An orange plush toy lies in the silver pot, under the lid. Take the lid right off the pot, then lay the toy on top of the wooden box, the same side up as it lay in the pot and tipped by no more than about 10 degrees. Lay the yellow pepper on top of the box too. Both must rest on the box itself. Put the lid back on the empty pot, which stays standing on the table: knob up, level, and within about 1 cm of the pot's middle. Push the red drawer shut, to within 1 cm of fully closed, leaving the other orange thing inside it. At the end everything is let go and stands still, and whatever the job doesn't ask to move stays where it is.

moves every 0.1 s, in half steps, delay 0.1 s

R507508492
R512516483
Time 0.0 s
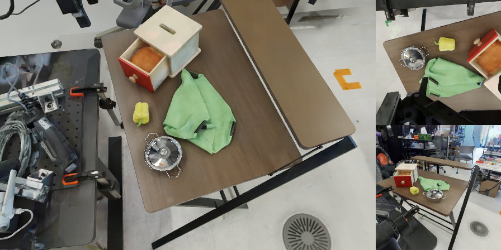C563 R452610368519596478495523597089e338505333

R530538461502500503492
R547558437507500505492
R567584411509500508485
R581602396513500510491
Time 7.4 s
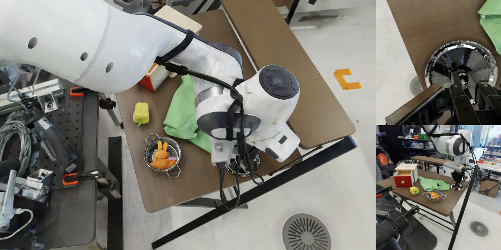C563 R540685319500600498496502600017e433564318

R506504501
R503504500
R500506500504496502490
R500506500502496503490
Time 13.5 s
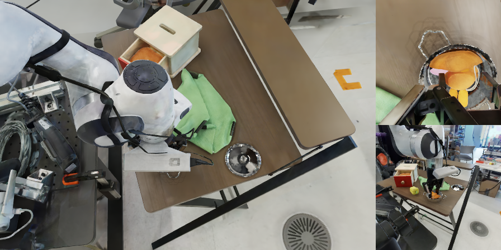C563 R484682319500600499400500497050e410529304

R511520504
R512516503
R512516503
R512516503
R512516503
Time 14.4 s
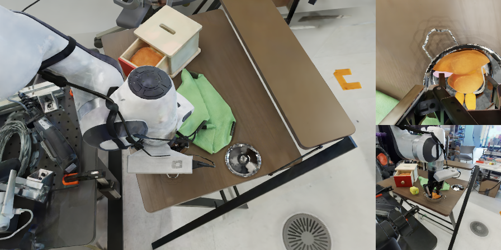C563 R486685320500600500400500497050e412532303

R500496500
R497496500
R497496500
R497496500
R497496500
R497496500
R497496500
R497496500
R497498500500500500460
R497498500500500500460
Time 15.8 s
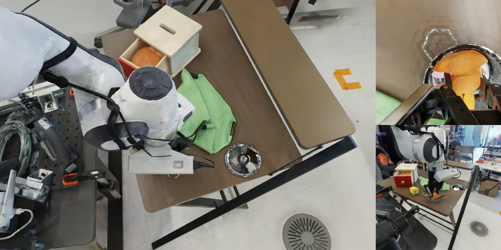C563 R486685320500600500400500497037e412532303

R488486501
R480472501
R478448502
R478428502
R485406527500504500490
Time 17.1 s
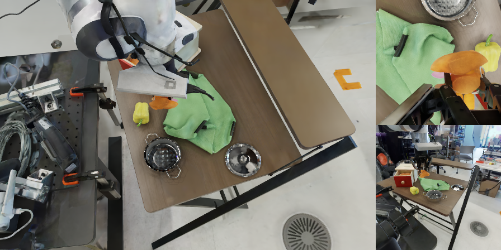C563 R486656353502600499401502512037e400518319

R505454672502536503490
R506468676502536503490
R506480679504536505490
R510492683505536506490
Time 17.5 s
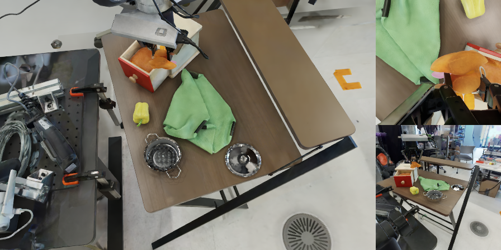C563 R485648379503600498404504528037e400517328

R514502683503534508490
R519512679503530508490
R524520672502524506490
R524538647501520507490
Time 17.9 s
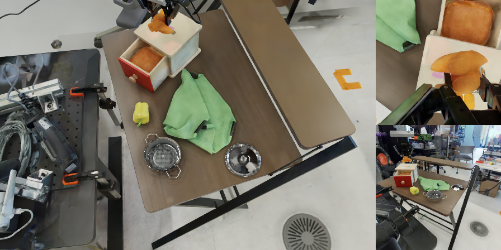C563 R484645406503600499410503543037e404521337

R525552623499516506490
R524566578499512506490
R525572544499508506490
R522566518499504506490
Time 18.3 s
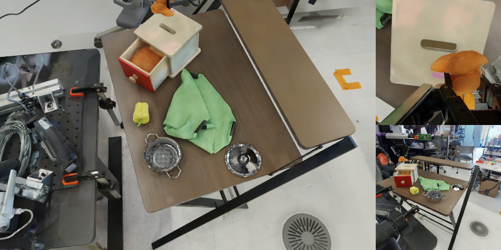C563 R484649424502600500413502549037e411529345

R521554507
R518538506
R516526510
R514518512
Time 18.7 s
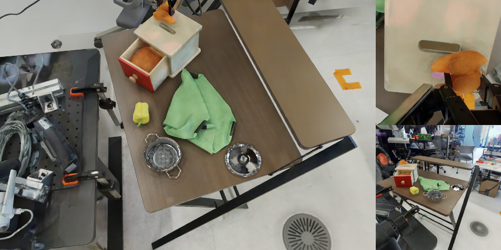C563 R485655424500600499414500551037e414533346

R513516513
R511516511
R510518510
R509516508
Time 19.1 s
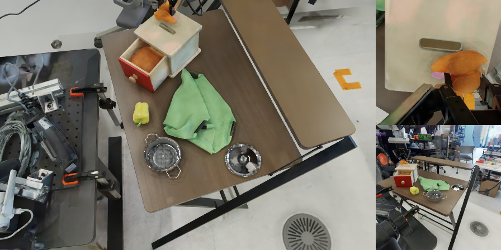C563 R486655424500600499414500551037e415533346

R506514508
R504508505
hold
hold
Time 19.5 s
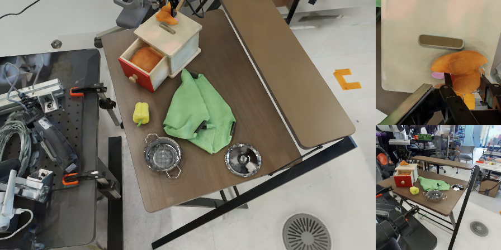C563 R487657425500600500414500551037e416535348

R500494497
R500496497
R498496497
R498496497
R498498497
R498498497
R498498497
R498498497
R498496497500500500528
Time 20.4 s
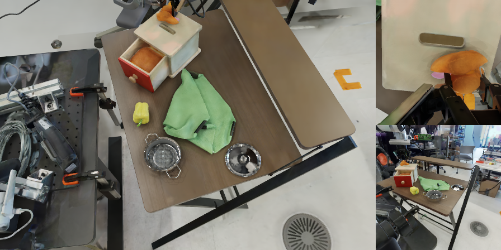C563 R487657426500600500414500551037e416536348

R498496497500500500528
R498496497500500500528
R498496497500500500519
R498482497500500500510
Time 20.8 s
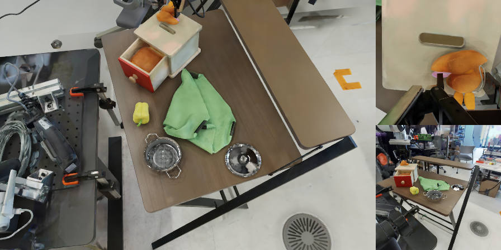C563 R487657426500600500414500551059e416535348

R498470497
R499446488
R498426481
R512434444498508504500
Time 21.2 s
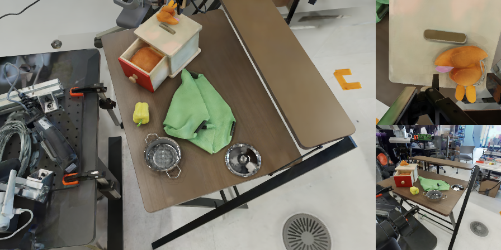C563 R489653425502600500414502551065e415534347

R526450411499516506500
R543484374501526507495
R553512351502532506495
R560530340502538506493
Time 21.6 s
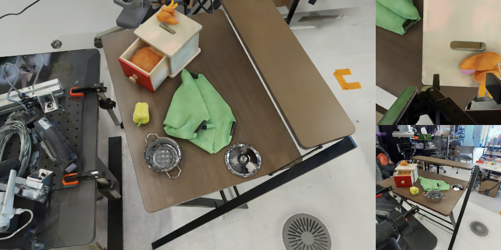C563 R496645413503600498419503558061e412530342

R561536345504540505500
R563536354505546503495
R563536361505550503500
R567538365507552502495
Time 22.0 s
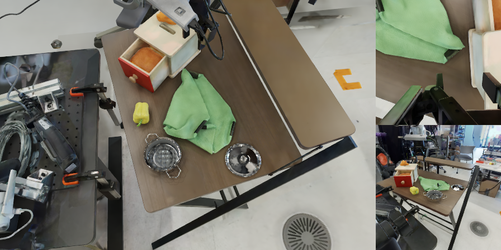C563 R507649386501600497432503574055e414530334

R571542367507554502500
R578546370507556502495
R585548372507556502500
R590550372506554501495
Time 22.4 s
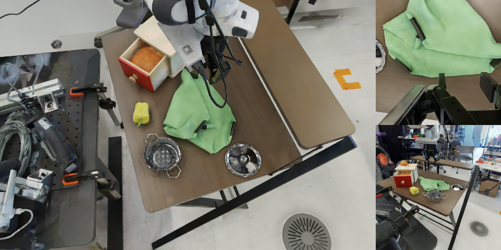C563 R516653361500600497453503588049e416532327

R593552373506554501500
R595554372507548502495
R595556372507546502500
R588566379508540504500
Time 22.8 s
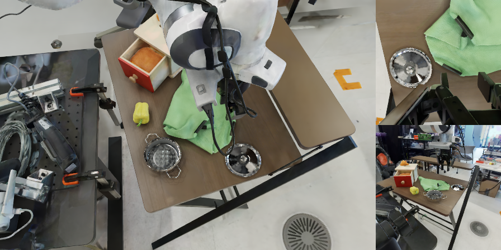C563 R528657338501600496476504597044e421539322

R583576389508536504500
R564590426507526505500
R547600460507518505500
R532592492507510505500
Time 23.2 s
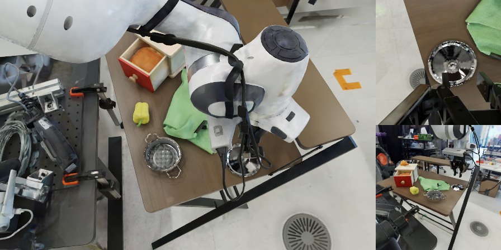C563 R538665319501600497491503600043e427550316

R520576509505508503500
R516550513505506503500
R514530514504506502500
R513518513504504502500
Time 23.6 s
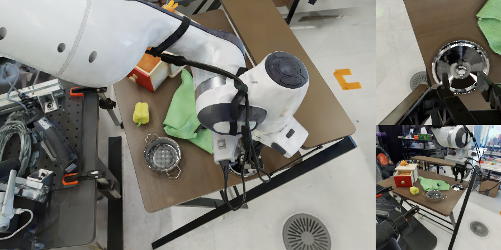C563 R540674317500600498493502600043e431557315

R510516513504504502500
R506518511504504502500
R503520510502504503500
R501520512502504503500
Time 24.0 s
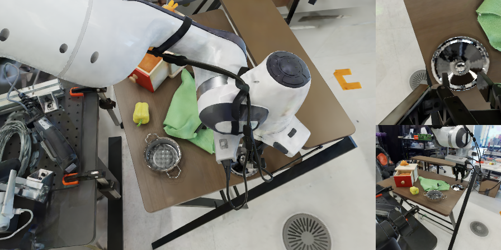C563 R541674318501600498493502600043e431559315

R502514509
R501508504
hold
R500496497
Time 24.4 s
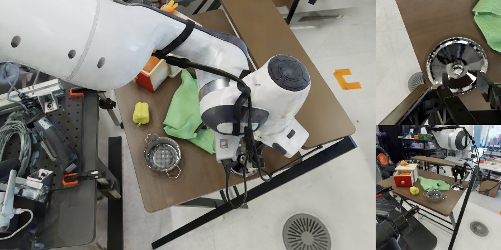C563 R541677319500600499494501600043e432561316

R499494498
R499496498
R496498498
R496500498
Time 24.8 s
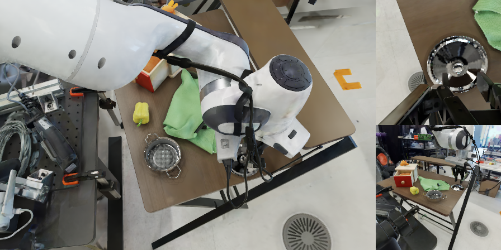C563 R542676319500600499495501600043e432562316

R496500498
R496500498
R496500498
R496500498
R497510500
R496522501
R496536501
R498548501
R503550500
R508548501
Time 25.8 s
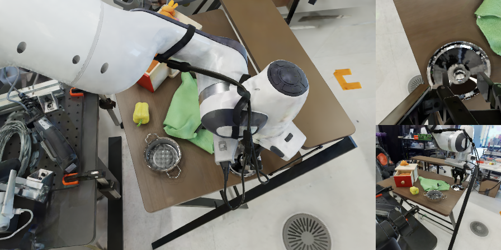C563 R540680319498600499495500600043e432563316

R516532500
R518520501
R521508501
R521504501
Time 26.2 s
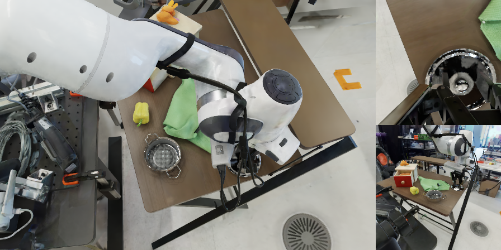C563 R538685319497600500495500600043e433565316

R520504499
R518504501
R516506500
R510506500
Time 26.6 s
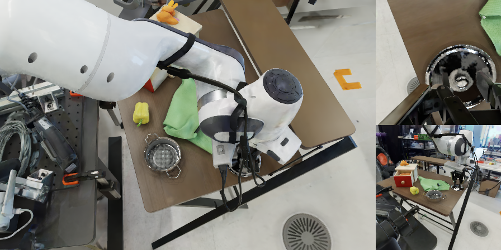C563 R540685319498600500495500600043e433566316

R506504498
R503502498
hold
hold
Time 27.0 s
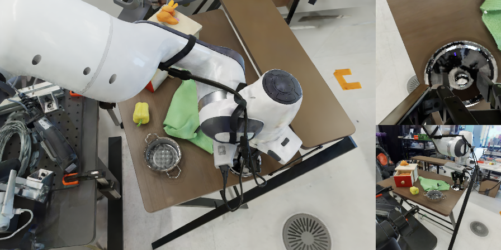C563 R541686319500600500495500600043e434567316

hold
hold
hold
R497500500501500502460
R497502500501500502460
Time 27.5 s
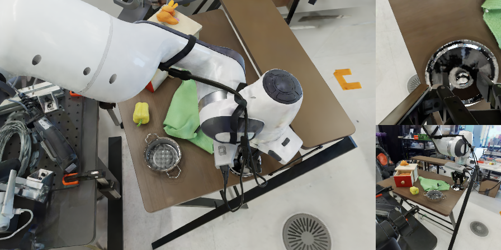C563 R541686319500600499495501600041e434567316

R497500500501500502461
R497500500501500502471
R497500500501500502482
R497500500501500502483
